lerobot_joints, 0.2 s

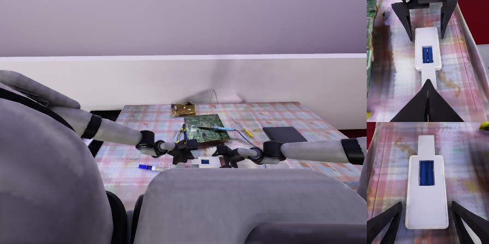R joints -52 71 -96 -112 19 -9 -24, 283 -107 15, 0 70 -71, 100 0 -1, 75. L joints -73 52 -114 -112 35 -8 -15, 284 19 60, -3 -74 -68, -100 6 -1, 0. Torso joints 260. Base. Camera 60 60 547, 69 1 -72, 1 -100 0
{"right_j1.pos": -51.7, "right_j2.pos": 71.3, "right_j3.pos": -96.4, "right_j4.pos": -112.3, "right_j5.pos": 19.4, "right_j6.pos": -8.6, "right_j7.pos": -24.4, "right_grip.pos": 83, "left_j1.pos": -73.4, "left_j2.pos": 51.9, "left_j3.pos": -113.8, "left_j4.pos": -111.9, "left_j5.pos": 35.3, "left_j6.pos": -7.9, "left_j7.pos": -15.0, "left_grip.pos": 0, "t1.pos": 259.7, "forward.pos": 0.0, "left.pos": 0.0, "turn_left.pos": 0.0}

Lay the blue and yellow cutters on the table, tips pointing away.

{"right_j1.pos": -51.7, "right_j2.pos": 71.2, "right_j3.pos": -96.4, "right_j4.pos": -112.3, "right_j5.pos": 19.4, "right_j6.pos": -8.5, "right_j7.pos": -24.4, "right_grip.pos": 84, "left_j1.pos": -78.2, "left_j2.pos": 51.9, "left_j3.pos": -113.0, "left_j4.pos": -110.8, "left_j5.pos": 32.4, "left_j6.pos": -8.0, "left_j7.pos": -21.8, "left_grip.pos": 44, "t1.pos": 259.7, "forward.pos": 0.0, "left.pos": 0.0, "turn_left.pos": 0.0}
